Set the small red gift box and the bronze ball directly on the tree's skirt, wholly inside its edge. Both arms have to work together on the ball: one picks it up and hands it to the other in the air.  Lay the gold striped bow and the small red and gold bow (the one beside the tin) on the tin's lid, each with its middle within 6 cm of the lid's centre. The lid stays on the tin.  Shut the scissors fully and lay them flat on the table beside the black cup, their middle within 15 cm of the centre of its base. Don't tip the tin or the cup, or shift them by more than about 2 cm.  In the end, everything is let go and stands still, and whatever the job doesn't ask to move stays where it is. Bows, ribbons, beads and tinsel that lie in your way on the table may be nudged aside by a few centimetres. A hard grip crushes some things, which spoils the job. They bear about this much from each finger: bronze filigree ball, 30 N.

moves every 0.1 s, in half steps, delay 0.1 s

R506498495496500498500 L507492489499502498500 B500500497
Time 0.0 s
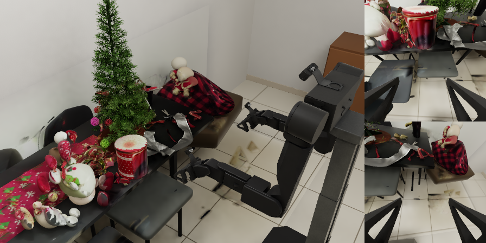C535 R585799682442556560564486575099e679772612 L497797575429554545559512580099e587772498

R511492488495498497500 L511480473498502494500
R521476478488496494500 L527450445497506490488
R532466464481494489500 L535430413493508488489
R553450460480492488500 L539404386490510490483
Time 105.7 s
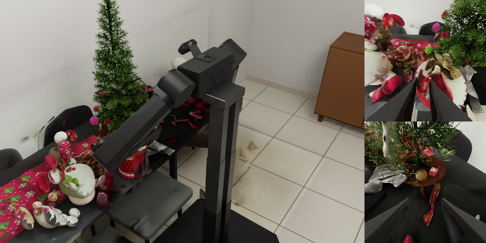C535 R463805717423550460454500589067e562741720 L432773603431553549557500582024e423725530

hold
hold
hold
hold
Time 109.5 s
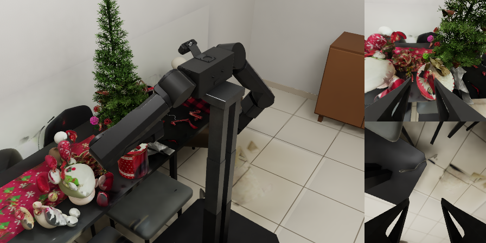C535 R562866682492600502516499599067e605751686 L438760599430544557563500578047e420719529

R499504498
hold
hold
hold
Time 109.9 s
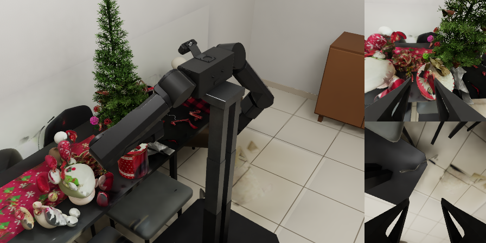C535 R562867682492600502516499599067e605752686 L438760599430544557563500578047e420719529

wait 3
R501498502499508498500 L514504489500506500500
R503494507497514497500 L528506480499514498500
R509486518494530492500 L555530450492528496500
R512478531491544489500 L574546435489540496500
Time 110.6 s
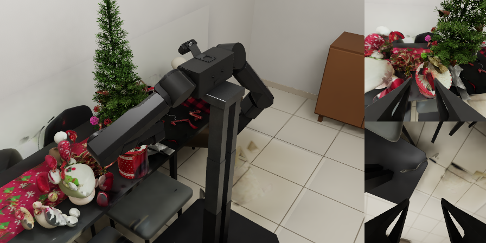C535 R563867682495600500522501597067e605752686 L441760597435542563569498573047e419716529

R514468543488554489500 L575590411478544492500
R520464540486560486500 L559610414481546495500
R527462545487562484500 L535604407475528497500
R522462546489562486500 L518572431483518504500
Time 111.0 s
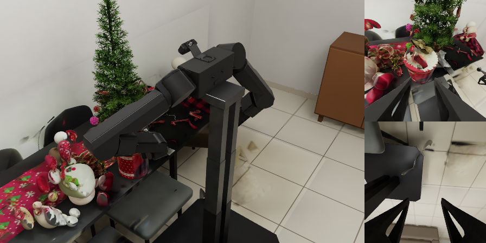C535 R566862688505599490560505580067e607751685 L455772586458547578587497549047e419710525

R523462548490562485495 L506534472494508502500
R522462546487562484495 L507518487
R520466543490554488495 L505514491e513502481
R514470543491548489500 L507512492e517500476
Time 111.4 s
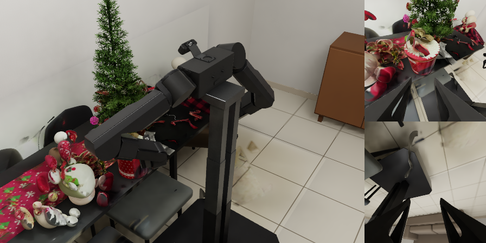C535 R571856697511597476589501545062e609750684 L456777581462549578590499544047e421709521

R510478531494534492500 L498508488
R501486530500520497500e501504494 L495508491
R501492517500512500500e501504492 L499506498
R502498509500506500500 L502504499e508500488
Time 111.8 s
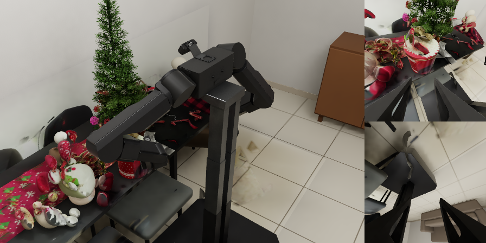C535 R573852701510595470597498526061e609749684 L456778581462550578590499544047e423709518

R503500503 L503502500e508500488
R505498506
R502498506
R501498504
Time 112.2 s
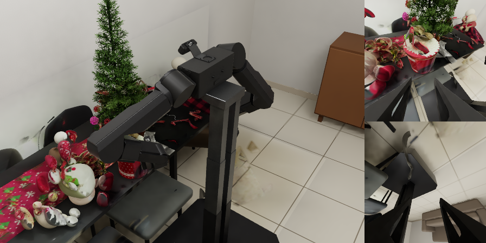C535 R573852701510595469597498525061e609750683 L457778580462550578590499544047e424709517

R501498507
hold
hold
hold
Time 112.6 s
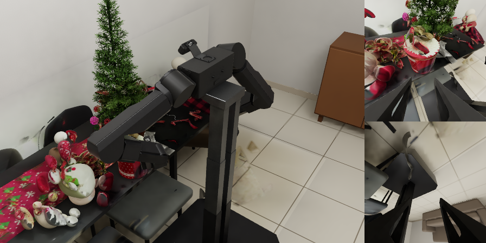C535 R573852701509595470597498524061e609750683 L456778580462550578590499544047e424709517

hold
R500514500e502514499 L502516499e500516500
R500528500e502528499 L500530500e500530500
R499538496e504540499 L500538500e498540501
R501538494e513546500 L503540507e499550498
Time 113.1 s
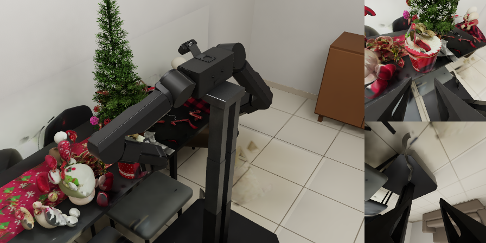C535 R573854702510595470597498523061e608751683 L456781579461551577590501544047e424709517

R495554494e513560500 L508550509e499564498
R502568493e512572498 L504568505e498576501
R507574497e514578501 L504574505e497584500
R503578495e514584501 L503578503e497588500
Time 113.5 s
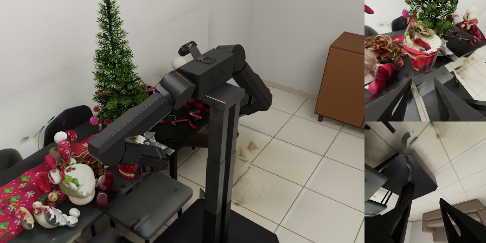C535 R573857702510595469597498524061e607754683 L456783579462550578590501544047e424712517

R497576497e518588503 L505578506e496592501
R499576498e525590505 L505578506e496594498
R502576499e529594507 L505578506e495596497
R502576499e536596509 L504578505e493598495
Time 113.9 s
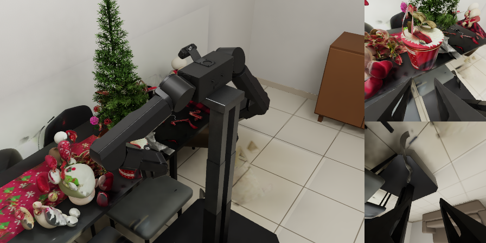C535 R573864702510595469597498524061e605759682 L456790579462550578590501544047e425717518

R500562497e542586510 L504566505e491588495
R500562497e547590511 L504564505e489590493
R499554498e550582511 L505556506e491582492
R499560498e550590511 L505564506e491590492
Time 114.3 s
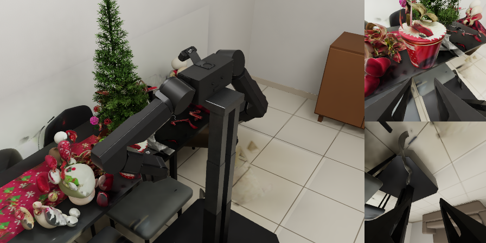C535 R574869702510595469597498524061e603763682 L456795579462550578590501544047e425722518

R496554498e550584511 L506554508e491584492
R497548497e550578511 L505548506e489578493
R496554498e551584513 L506554508e489584493
R496550498e551578513 L505552506e489580493
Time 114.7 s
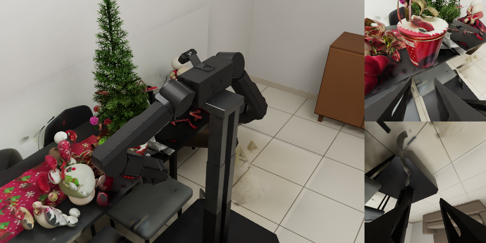C535 R574872702510595469597497524061e603767682 L455799579461550578590501544047e425725518

R497558497e551586513 L505560506e490586490
R497552497e551580513 L505552506e490580490
R497558497e553588511 L505558506e488588492
R497552497e551582513 L505554506e489582493
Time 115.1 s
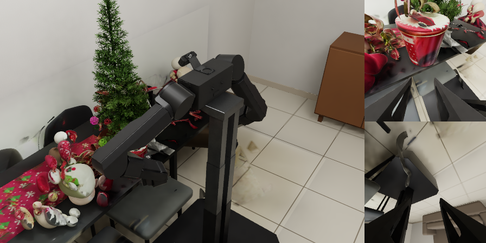C535 R574875702510595469597498524061e603770682 L455802579461550578590501544047e425728518

R497546497e553576511 L505548506e488576492
R496554498e553584511 L505556506e490584490
R496550498e551578513 L507552505e491580492
R497556497e553586511 L505558506e488586492
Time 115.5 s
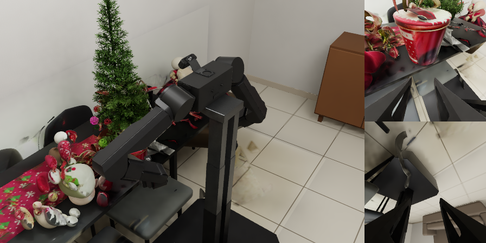C535 R574878702510595469597497523061e603773682 L455805579461550578590501544047e425731518

R497552497e551580513 L505552506e488580492
R497558497e553588511 L505558506e488588492
R497552497e553582511 L506552508e488582492
R497546497e553576511 L507548505e490576490
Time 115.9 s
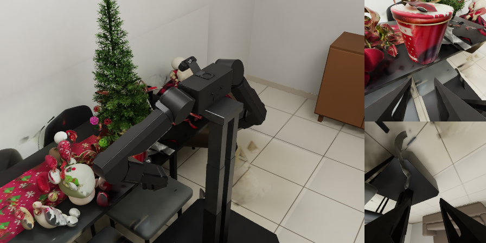C535 R574882702510595469597498524061e603776682 L455808579461550578590501544047e425734518

R496554498e553584511 L506554508e488584492
R496550498e551578513 L507552505e489580493
R497556497e553586511 L505558506e488586492
R499552498e553580511 L507554505e490580490
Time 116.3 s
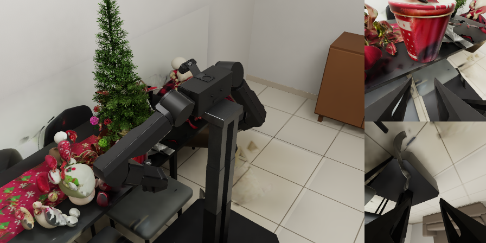C535 R574884702510595469597497524061e603779682 L455811579461550578590501544047e425737518

R497558497e553588511 L507560505e490588490
R496552498e553582511 L506552508e488582492
R497546497e553576511 L506546508e488576492
R496554498e553584511 L506554508e488584492
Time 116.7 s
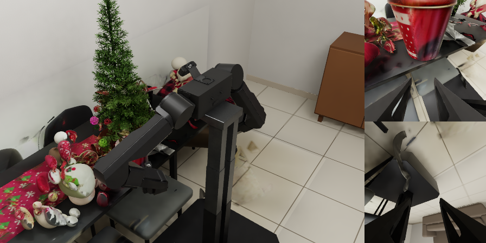C535 R574888702510595469597497524061e603782682 L455814579461550577590501544047e425740518

R496550498e551578513 L507552505e491580492
R499556498e553586511 L507558505e490586490
R499552498e553580511 L505552506e488580492
R497558497e553588511 L506560508e488588492
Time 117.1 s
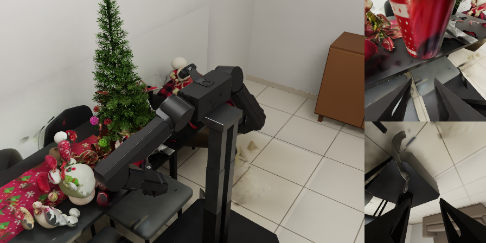C535 R574890702510595469597498524061e603785682 L455817579461550577590501544047e425743518

R497552497e553582511 L506552508e488582492
R497546497e553576511 L506546508e488576492
R497554497e553584511 L506554508e488584492
R496550498e551578513 L507550505e491578492
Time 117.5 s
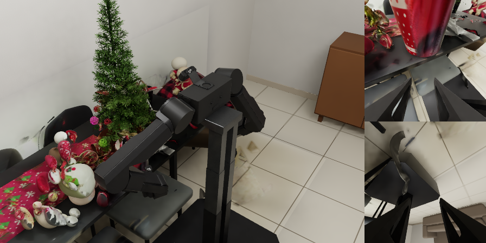C535 R574894702510595469597497523061e603788682 L455820579461550577590501544047e425746518

R500556497e553586511 L507558505e490586490
R500552497e553580511 L507554505e491580492
R497558497e553588511 L505560506e488588492
R499552498e551582513 L506552508e488582492
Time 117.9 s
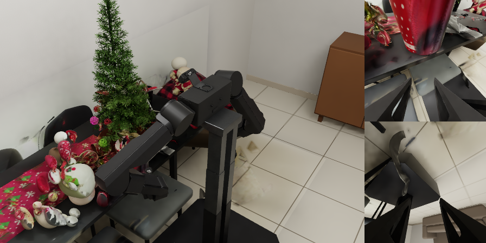C535 R573897702510595469597498524061e603791682 L455823579461550577590501544047e425749518

R497546497e553576511 L505546506e488576492
R496554498e553584511 L506554508e488584492
R496550498e551578513 L508550507e491580492
R500556497e553586511 L505558506e490586490
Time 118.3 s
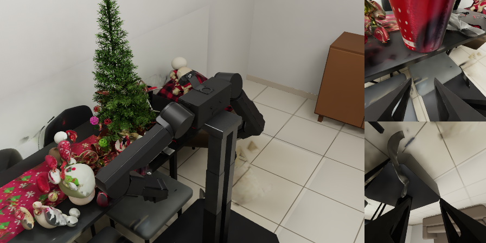C535 R574900702510595469597497523061e603794682 L455826579461550577590501544047e425752518

R499552498e553580511 L505552506e488580492
R497558497e553588511 L505558506e488588492
R497552497e553582511 L505552506e490582490
R497546497e553576511 L505546506e490576490
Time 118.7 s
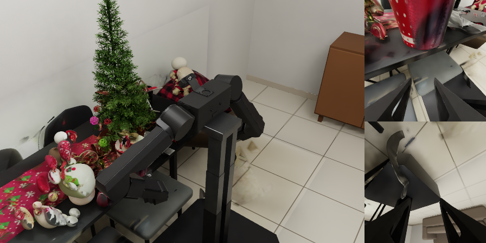C535 R573903702510595469597498524061e603797682 L455829579461550577590501544047e425755518

R497554497e553584511 L505554506e488584492
R496550498e551578513 L508552507e489580493
R500556497e553586511 L507558505e491586492
R500552497e553580511 L507552505e490580490
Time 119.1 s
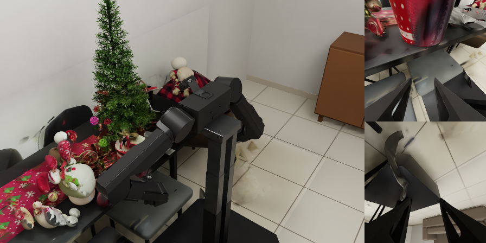C535 R574906702510595469597498524061e603800682 L455832579461550577590501544047e425758518

R497558497e553588511 L505560506e488588492
R499552498e553582511 L505552506e488582492
R497546497e553576511 L505546506e488576492
R497554497e553584511 L505554506e490584490
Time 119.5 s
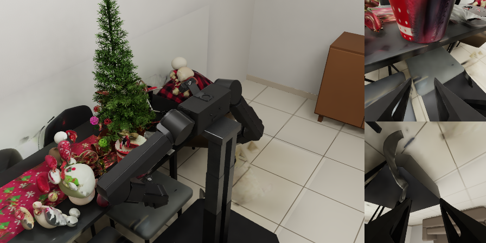C535 R574909702510595469597497524061e603803682 L455835579461550577590501544047e425761518

R497550497e551578513 L508552507e491580492
R500556497e553586511 L505558506e491586492
R500552497e553580511 L505552506e488580492
R500558497e553588511 L505558506e490588490
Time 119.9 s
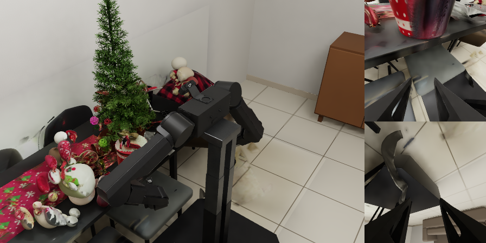C535 R573912702510595469597498524061e603806682 L456838579462550577590501544047e425764518

R499552498e553582511 L505552506e490582490
R500546497e553576511 L505546506e488576492
R497542497e553572511 L505542506e488572492
R496540498e551568513 L506542508e489570493
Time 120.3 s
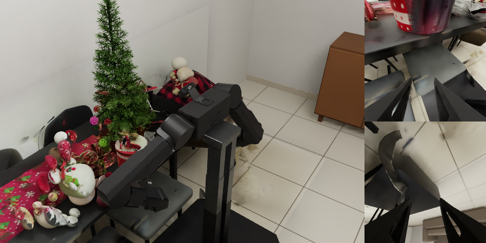C535 R573914702510595469597497523061e603809682 L456841579462550577590501544047e425767518

R497540493e550566511 L508538509e489568493
R505538493e549562509 L505538506e491564492
R511538494e549560509 L505538503e491560492
R512538496e544558510 L504538505e492560493
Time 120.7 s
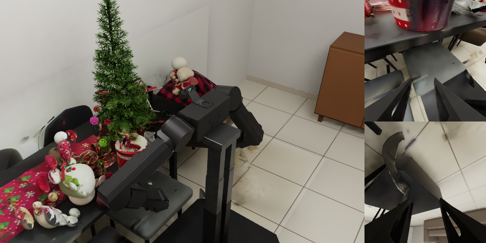C535 R571916702508595469597499522061e604811682 L456842579462550577590500544047e425769518

R509538495e542556510 L505536506e492558493
R509538495e539554510 L505536506e493558495
R508538494e535554508 L504538505e493556495
R509540492e533552506 L505538506e495554497
